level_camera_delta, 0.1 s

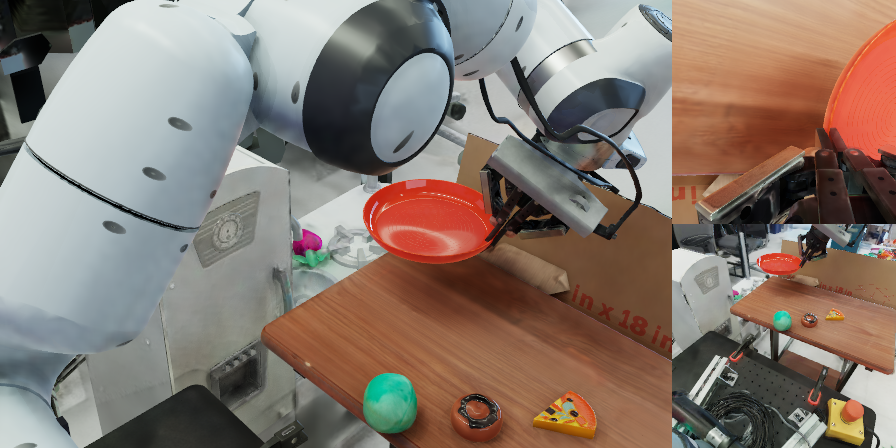R 206 617 880, -37 90 22, -78 -43 46, 3. Camera 751, 0 56 83, 100 0 0

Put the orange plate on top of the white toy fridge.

R424473538499492499497
